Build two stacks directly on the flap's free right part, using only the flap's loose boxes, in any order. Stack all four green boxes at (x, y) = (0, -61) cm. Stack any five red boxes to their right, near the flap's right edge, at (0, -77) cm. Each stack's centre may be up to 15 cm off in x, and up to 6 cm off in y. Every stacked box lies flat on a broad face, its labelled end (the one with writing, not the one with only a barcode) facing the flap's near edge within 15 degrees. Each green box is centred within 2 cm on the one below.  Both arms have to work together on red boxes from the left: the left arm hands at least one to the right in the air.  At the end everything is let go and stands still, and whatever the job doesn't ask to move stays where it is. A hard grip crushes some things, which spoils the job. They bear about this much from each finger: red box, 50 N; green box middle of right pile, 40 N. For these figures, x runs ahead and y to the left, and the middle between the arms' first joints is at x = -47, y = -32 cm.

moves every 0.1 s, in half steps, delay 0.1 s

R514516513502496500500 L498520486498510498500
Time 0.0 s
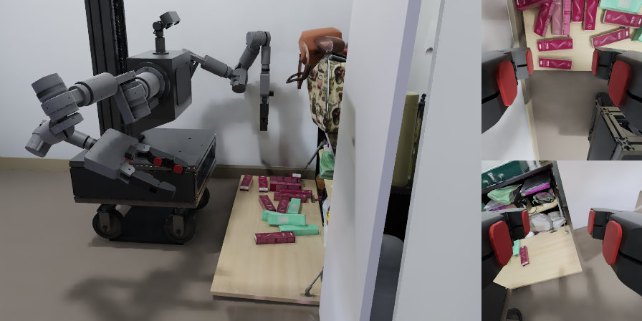C519 R449629575592537489477528407106e383566534 L536643798500600499485499401106e505580836

R528534529504490500500 L495544470496520498500
R546554545506484499500 L490572453494534497500e483534524
R559570556508480499500 L491590441493544495500e477542527
R568580563508476501500 L488604433491550493500
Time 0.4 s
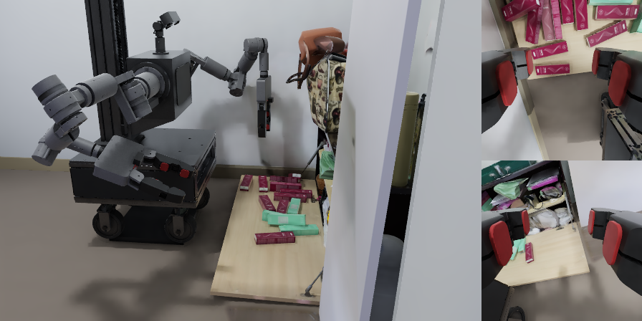C519 R458639583593537500487532406106e387566533 L536656790503600496462497408106e502587838

R570582564508474501500 L488608431491552493500
R572582566508474503500 L488610431491552493500
R574582566507474505500 L488610429491552493500
R574580568505474507500 L487610427491552493500
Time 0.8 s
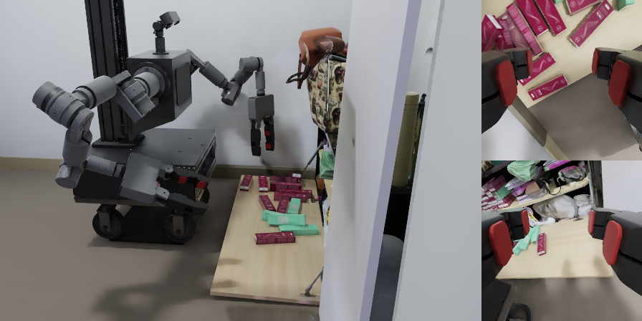C519 R474656597590538519504537407106e391565531 L535678774506599487429495430106e497599839

R574582566505474509500 L488610429491552493500
R574580566506476513500 L489608427491552493500
R570584568502476518500 L488608429491552493500
R570582568500476518500 L490596435491548493500
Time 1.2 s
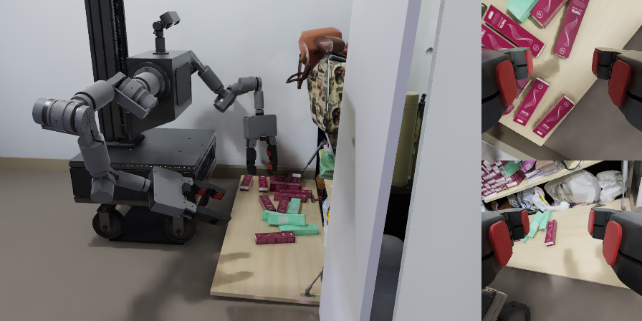C519 R490674610581545536518540410106e392569532 L533700759505597478407497464106e491609837

R576578568498476518500 L489590443491544495500
R578574567495480523500 L493566457494530497500
R577572570493482525500 L494542468496518496500e483532476
R575572574491484527500 L494522487498508498500e484528480
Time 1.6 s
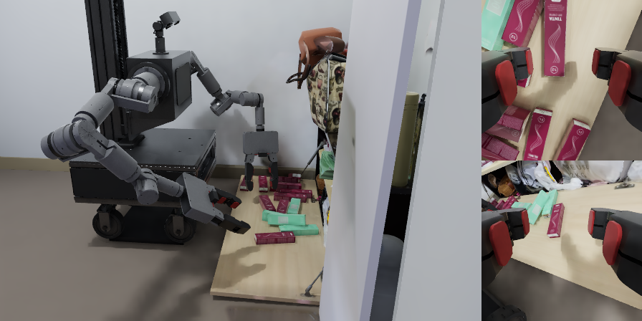C519 R506690624567559546525540412106e395587536 L532714750503596473401499487106e489615834

R579570575487486528500 L494510497
R575580570478490533500 L496504500
R583564575474492533500 L496504500
R569564574464496534500 L496504500
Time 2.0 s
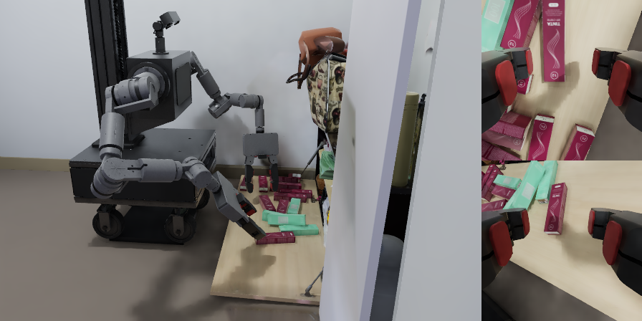C519 R520704637550576542524535409106e413612548 L532714748503596472401499488106e487617833

R572550584458500533500 L496502500e492512487
R561534571457504525500 Le492514487
R540526568460506521500
R532510551471504513500
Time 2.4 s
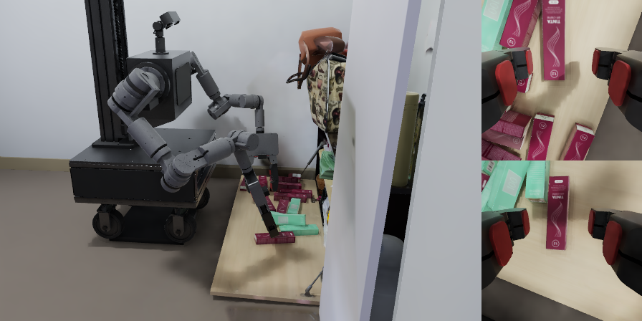C519 R535713653532593517517512402106e456618578 L532715749503596473401499488106e486619832

R518506536481502508500
R506502517490502503500
R498502504
R496502500
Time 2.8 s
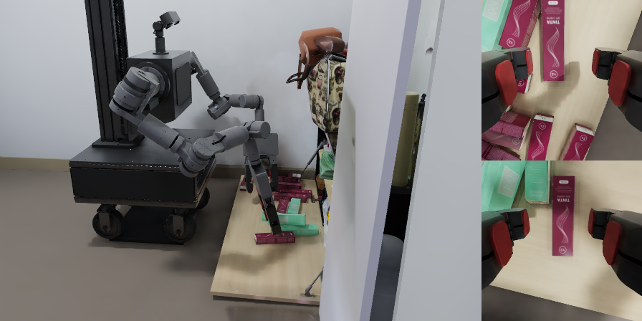C519 R538715658527596505515501401106e469612597 L532715749503596473401499487106e486619832

R496502500
R496502500
R496502500
hold
hold
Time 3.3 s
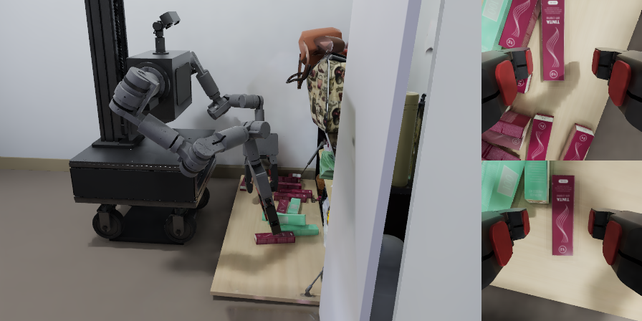C519 R538715658527596505515501401106e469612598 L532715749503596473401499487106e486619832

hold
R507524495
R517546488500502500500
R513552492
R505552495
R500546502
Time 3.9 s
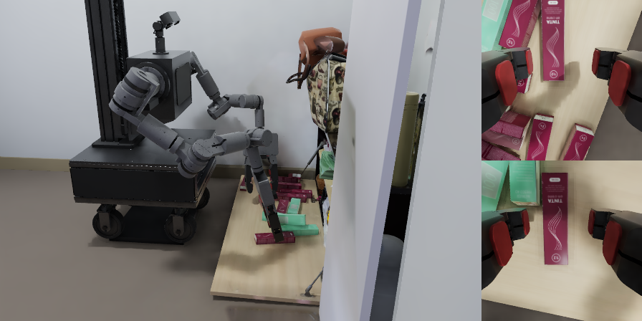C519 R541725655527596504513500401106e468614599 L532715749503596473401499487106e486619832

R500538502
R500520502
R500504500
hold
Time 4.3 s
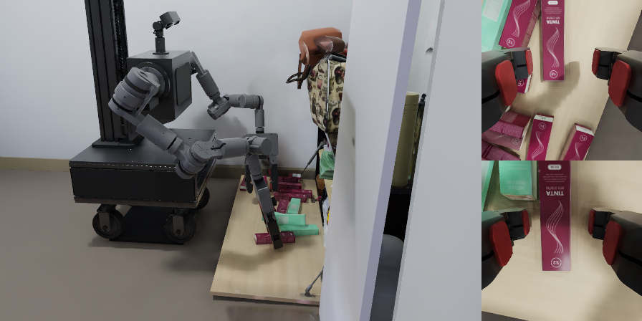C519 R540731656526596504513500401106e466615600 L532715749503596473401499487106e486619832

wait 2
R500502502
R500504500
R500504500
R500506500
hold
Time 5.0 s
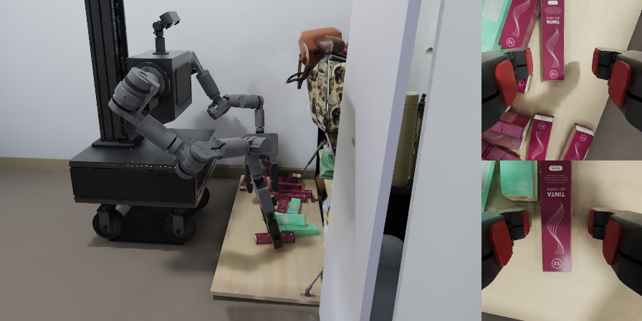C519 R540731656527596504513501401106e466615600 L532715749503596473401499487106e486619832

R500500500
hold
R500498500
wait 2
R500498500
R500498500500500500460
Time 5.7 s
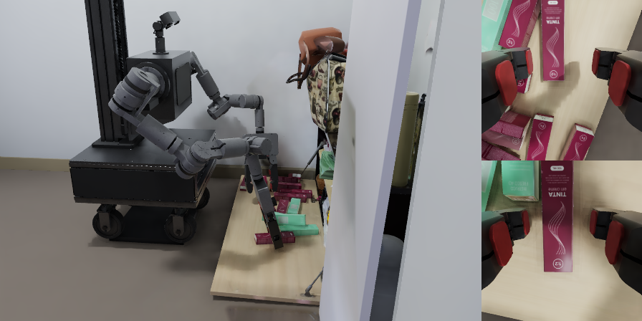C519 R540731656527596504513501401106e466615601 L532715749503596473401499487106e486619832

R500498500500500500460
R500500500500500500460
R500500500500500500460
R500500500500502500470
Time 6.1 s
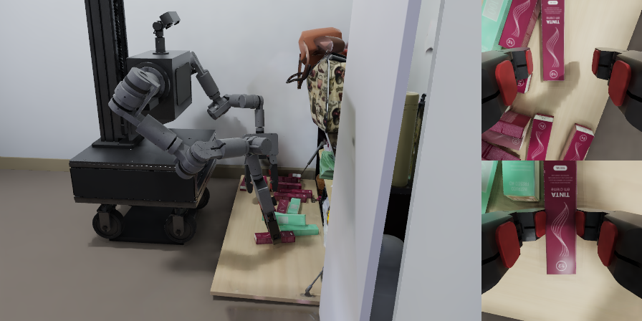C519 R540731657527596504513501401024e466615600 L532715749503596473401499487106e486619832

R500500500500500500488
R500474500500500500491
R498450500500500500491
R479450462500504500491
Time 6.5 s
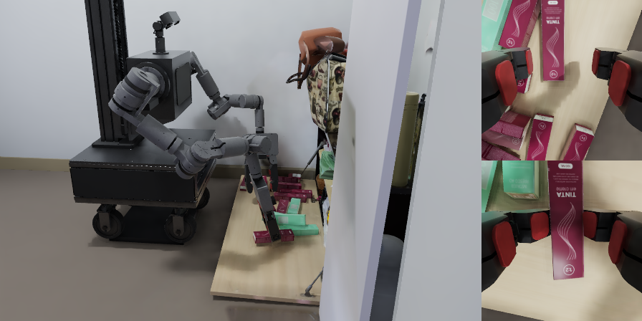C519 R539726656526596504514500401020e466615596 L532715749503596473401499487106e486619832

R465456424500508500491
R454478399500510500491
R443502378498514502491
R442504384500512502491
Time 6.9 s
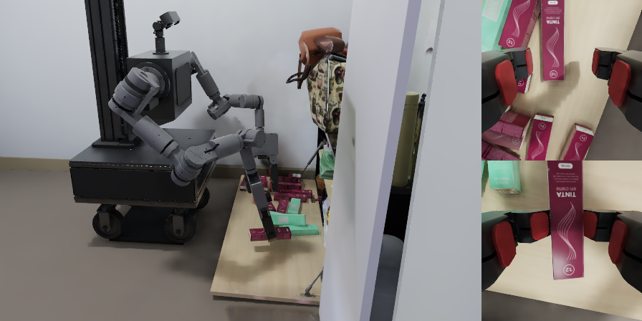C519 R531720637527596502507500400020e459615580 L532715749503596473401499487106e486619832

R442506380500512500491
R441506378498512500491
R440506380498512500491
R440506380500512500491
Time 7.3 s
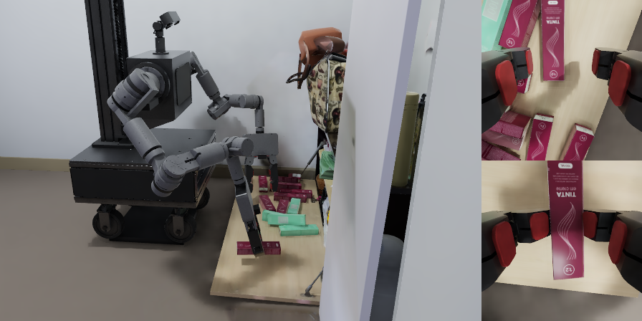C519 R520721615527596500500500400020e446616563 L532715749503596473401499487106e486619832

R443506378500514500491
R445508392498512500491
R450506399498510500491
R466504432500506500491
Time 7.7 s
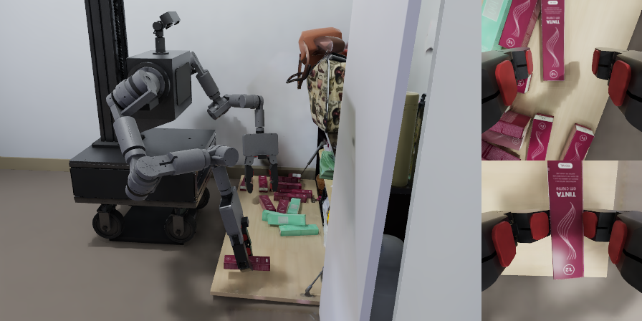C519 R507722589527596497490499400020e429611548 L532715749503596473401499487106e486619832

R476502452500504500491
R487500477
R497500494
hold
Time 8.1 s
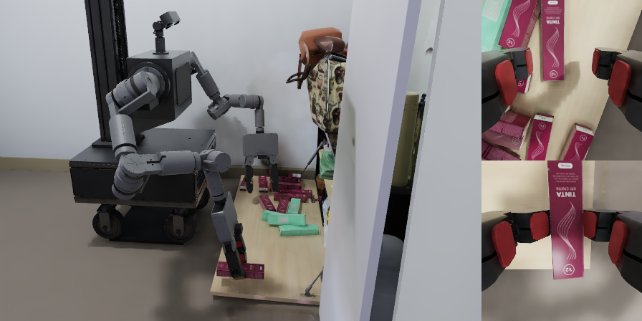C519 R503723583526596496488499401020e422608544 L532715749503596473401499487106e485619831

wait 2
R506516501500502500491 L502528496
R514530502500504498491 L503554492
R510530503 L501562494
R504526504 L500562498
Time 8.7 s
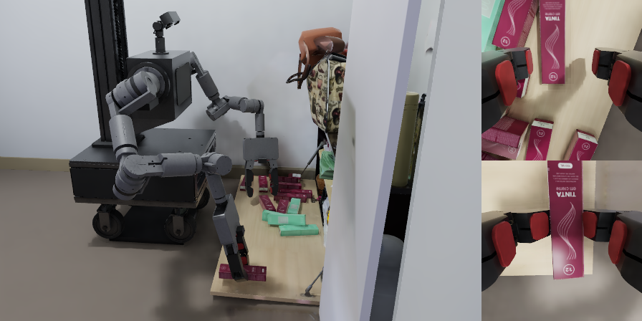C519 R506727583527596496487500401020e423609545 L532723748502596473401499488106e484621830

R502514502 L498546500
L500528498
L500514500
L500504500e497506490
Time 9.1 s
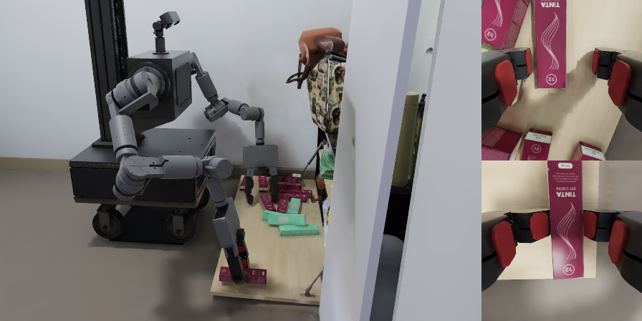C519 R506729584527596496487500401020e423610546 L532730748503596473401499488106e482623829

Le497506490
hold
hold
hold
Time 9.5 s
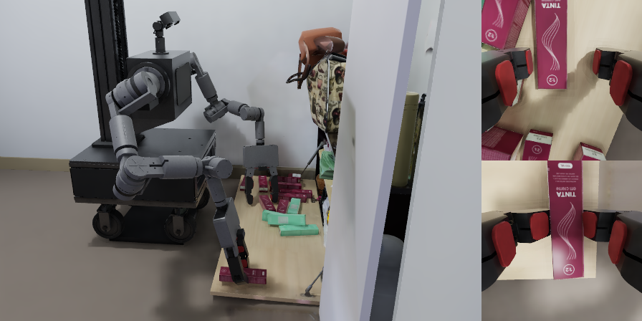C519 R506729584527596496487500401020e423610546 L532730748503596473401499488106e482624828

L500498500
L500496500
R500500498500500500540 L498496498500500500460
R500500500500500500540 L500498500500500500460
R500500500500500500540 L500500500500500500460
R500500500500500500540 L500500500500500500460
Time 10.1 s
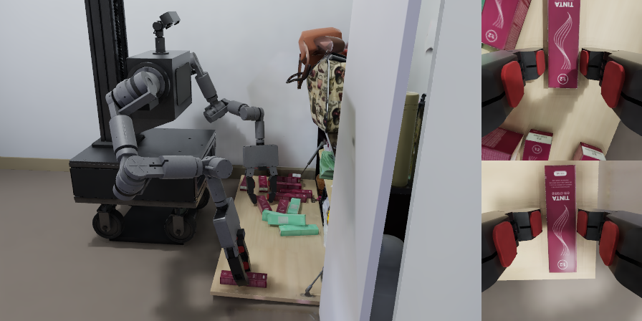C519 R506729583528596496487499401058e423610546 L532730748503596473401499488039e482624828

R500476500500500500540 L500500500500500500473
R500454500500500500522 L500500500500500500491
R501438526502512502509 L500476500500500500494
R506426548505522505500 L500452500500500500494
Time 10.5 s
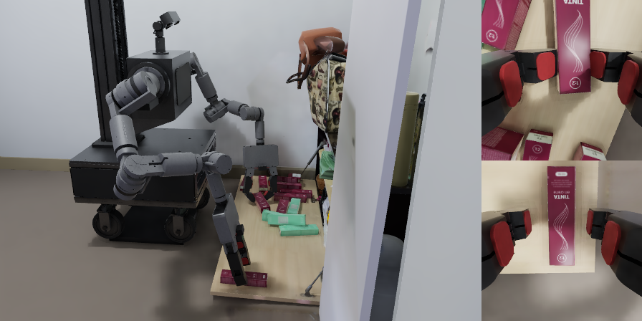C519 R505721584526596495483499402106e427610547 L532729748502596473401499488017e482624827

R512438585509534509500 L490440465500500500494
R517456611509544511500 L480438432500498500494
R516464623509546511500 L468456399500498498494
R516464619511546511500 L464474385e495524402
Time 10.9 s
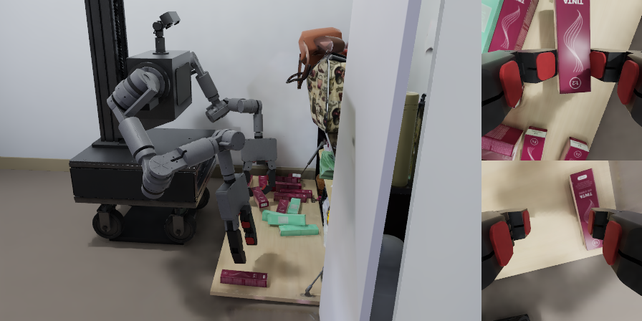C519 R508711603519598495458504409106e442613557 L529718738503596473401499487017e484623822

R516464619511548511500 L460478380500498498494e487524389
R514464619510548513500 L460478378500496498494
R516464623511546511500 L462480378500496498494
R516466617511546511500 L462482382500496498494
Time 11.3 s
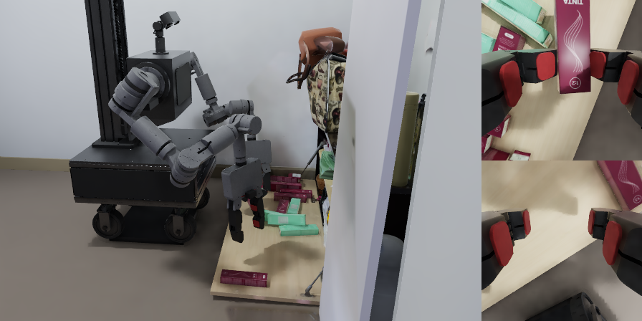C519 R512703630509600498425505434106e462613580 L519713710505596473401500484017e483626798

R516464617509546511500 L467480391e476494400
R516462621509548511500 L468482399500498498494e475490404
R513466609511542511500 L476488428
R511472595509536509500 L484490452
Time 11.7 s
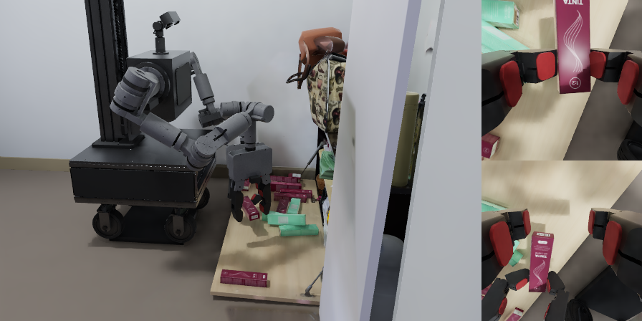C519 R515696655501600505407502463106e472608599 L512709689506596473401502483017e480624781

R508480570507526507500 L493494477
R507486543504518504500 L500498496
R503492522502508502500
R501498506
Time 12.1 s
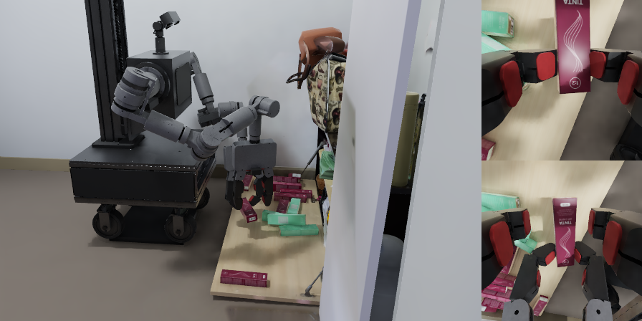C519 R516693665498600509403500477106e475604606 L512709687506596473402502483017e479623777

hold
hold
hold
R489520509504500496500
R480540518507498493500
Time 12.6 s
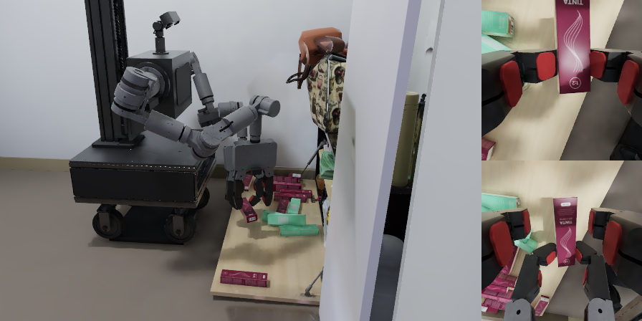C519 R517694666500600510403502477106e474606606 L512709687506596473402502483018e479623777

R475558525509496493500
R475568525509496493500
R484556516505498495500
R495542507
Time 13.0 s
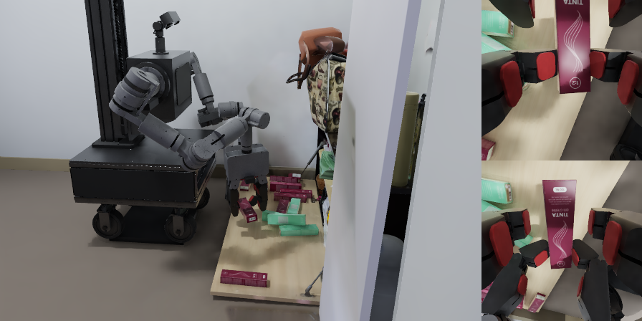C519 R510707671503599515403506475106e467615603 L512709687506596473402502483018e479623777

R500520502500500500460 Le490506497
R500504502500500500460 Le489506495
R500500500500500500460
R500500500500500500460
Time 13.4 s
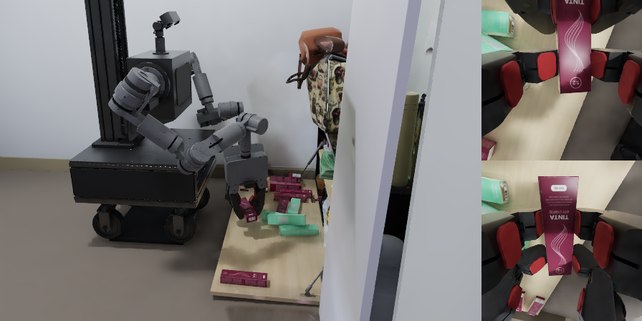C519 R512709671504599515403508475051e466617602 L512709687507596473402502483018e478623777

R500500500500500500460
R500500500500500500478e505492495
R500500500500500500484e507492495 L496494500500498500540
R500500502500500500484 L490486501500498500540
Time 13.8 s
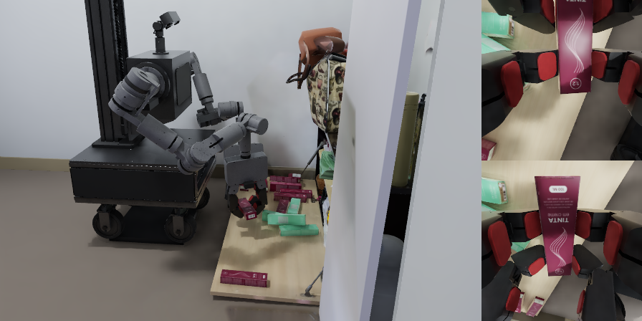C519 R511709671504599516404508475027e466616602 L512709687507596473402502482019e478623777

R500500500500502500485 L482484502500498500540
Re504496498 L490490501500500500540e505500505
L488492499500500500540
R507500477 L490494499500500500521
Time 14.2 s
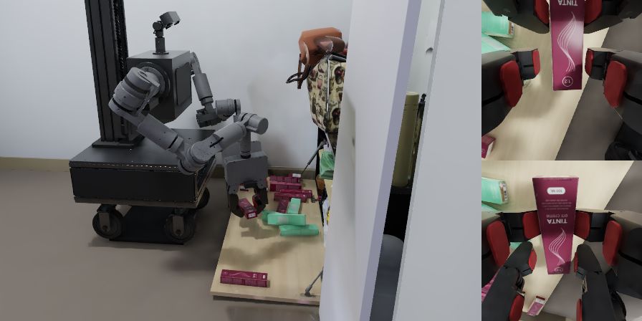C519 R511709671504599515403507475026e466616601 L510706687508596473402502481094e478624777

R513500454 L496500500500502500507
R517502421500498500490 L505492522
R521502401 L507482539
R515504387498482500490 L522490550502484502500
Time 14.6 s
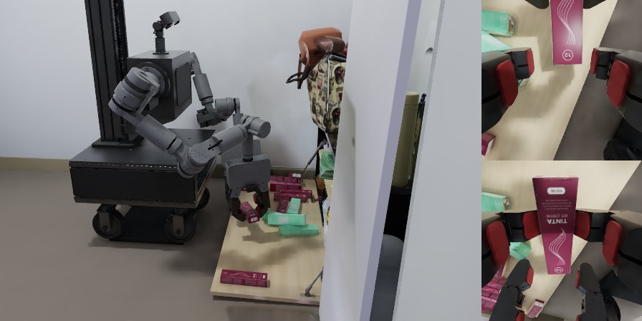C519 R515709656503599516404507474026e465615591 L510704691507596473402502481106e478624779

R508508380496466500490 L538498552504466504500
R499512387496456502490 L544508535505456505500
R495512390496450502490 L547514523505450505500
R491512390498448502490 L548518518507448505500
